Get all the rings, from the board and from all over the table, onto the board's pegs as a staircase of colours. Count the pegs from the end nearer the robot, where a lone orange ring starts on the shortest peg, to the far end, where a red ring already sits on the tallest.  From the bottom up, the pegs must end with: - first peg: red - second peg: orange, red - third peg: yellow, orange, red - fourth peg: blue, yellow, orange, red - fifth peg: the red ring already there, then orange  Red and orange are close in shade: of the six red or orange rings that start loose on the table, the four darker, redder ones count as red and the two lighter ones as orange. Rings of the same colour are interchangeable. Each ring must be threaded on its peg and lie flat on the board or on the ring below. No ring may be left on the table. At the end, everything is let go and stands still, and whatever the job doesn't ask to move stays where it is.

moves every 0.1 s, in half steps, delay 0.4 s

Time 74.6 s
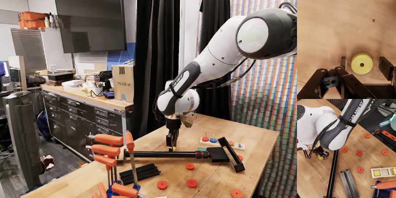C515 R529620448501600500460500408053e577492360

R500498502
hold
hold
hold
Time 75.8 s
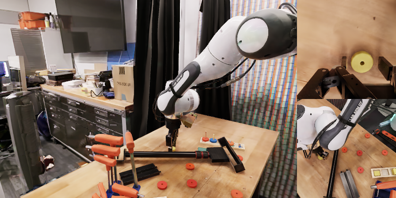C515 R528619449500600500460500408050e578492360

R500500500500500500465
hold
hold
hold
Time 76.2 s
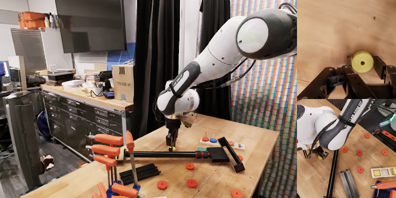C515 R528619449500600500460500408036e578492360

hold
R502476500
R502452500
R520412502500504500490
R540376502
R566380504498506498490
R584398506498506498490
R594424505498506498490
R579456498
R579476494498504498490
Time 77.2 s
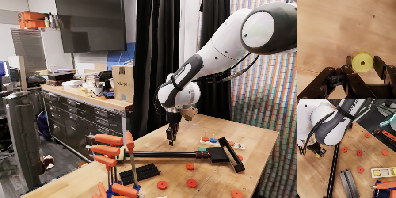C515 R529612451499600500460500409036e579489359

R583484494498506498490
R593486497498506498490
R581486496
R583486496498504500490
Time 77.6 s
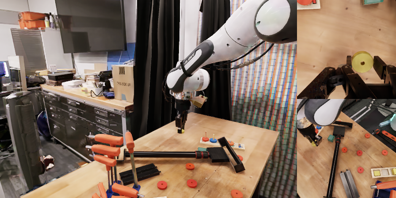C515 R541598455499600500457500410036e586483355

R585488496498504500490
R593490499498506500490
R577492495
R579494496500506498490
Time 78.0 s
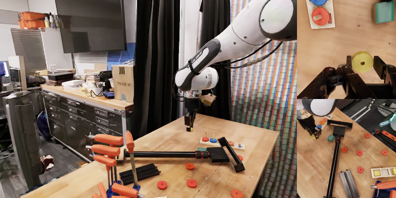C515 R553597458499600500454500411036e590482355

R581498496
R585500498500504500490
R575500497
R564506498500504500490
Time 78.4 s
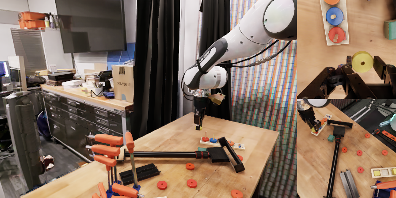C515 R565597461499600500452500412036e593482355

R551512497
R538518498
R532520499502504500490
R528520501
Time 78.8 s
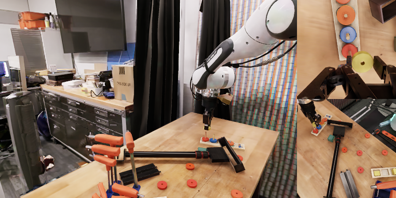C515 R576598462500600499450499413036e596482356

R522516502
R516516500
R510518499
R506520499
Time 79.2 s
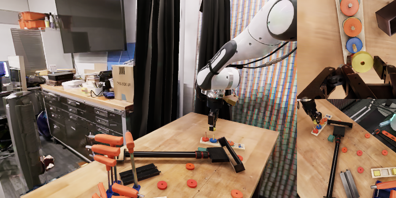C515 R583600463500600498449498414036e597482357

R504522498
R504520498
R504514498
R504508496
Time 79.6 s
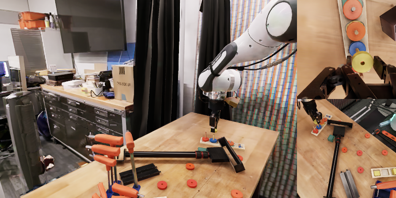C515 R584602463499600498448498414036e598483358

R504504496
R504502496
R504502496
R504502496
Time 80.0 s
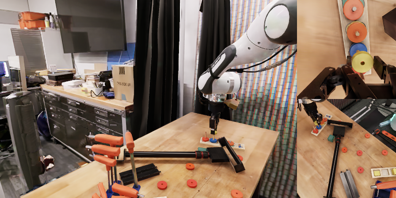C515 R585605463499600498448498415036e597484359

R504500496
R502498496
R502496496
R500494496
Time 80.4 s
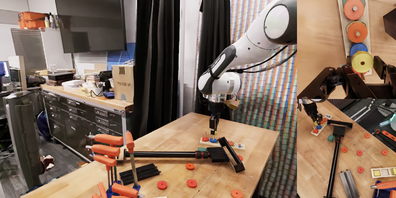C515 R585605463499600499448499415036e597484359

R498494496
R498494496
R498496498
hold
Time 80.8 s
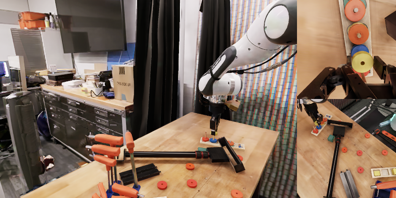C515 R585606463500600500448499415036e597484359

hold
hold
hold
R500504500
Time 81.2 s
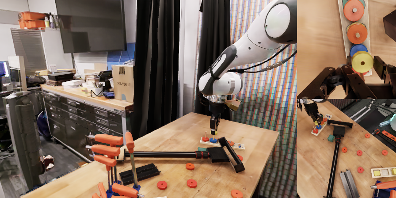C515 R585605463500600500448500415036e597483359

R500506502
R500506502
R500508502
R500508504
R500508504
R500508504
R499508506
R499508506
R497508506
R499508506
R499508506
R499506506
R500504504
R500502504
hold
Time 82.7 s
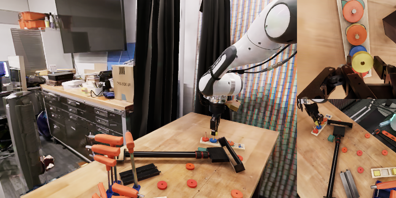C515 R585606462500600500448500415036e597483359

hold
R500502502
R498504502
R498504502
R498504504
R498504504
R498504502
R500502502
hold
R502496500
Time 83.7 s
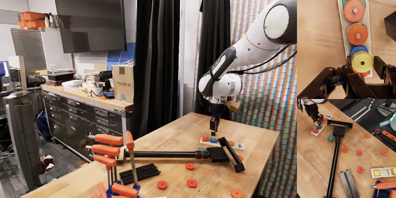C515 R585607463500600500448500415036e597484359

R500496500
R500498498
R500500498
R500502498
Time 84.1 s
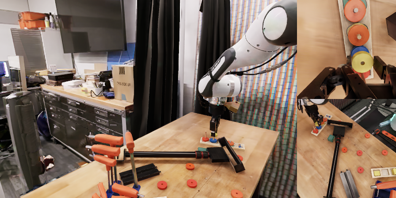C515 R585608463500600500448500415036e597484360

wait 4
R500510498
R500518498
R500524498
R500522498
R500520496
R500518496
R500518496
R500514496
R500510496
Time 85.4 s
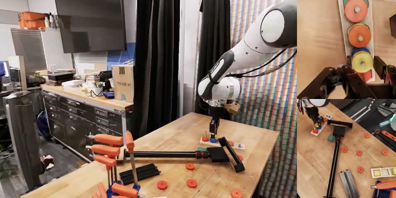C515 R585611463500600500448500415036e596486361

R500504496
hold
hold
hold
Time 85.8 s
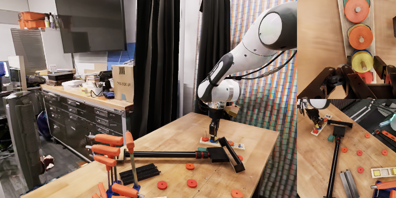C515 R585613463500600500448500415036e596487362

hold
hold
hold
hold
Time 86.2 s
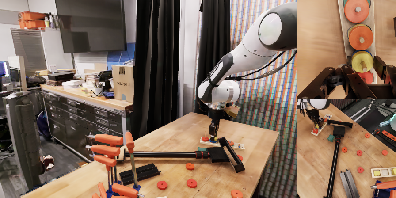C515 R585614463500600500448500415036e596487362

R500500496500500500517
R500500496500500500517
R500498496500500500517
R500498498500500500510
R500474500
R500450502
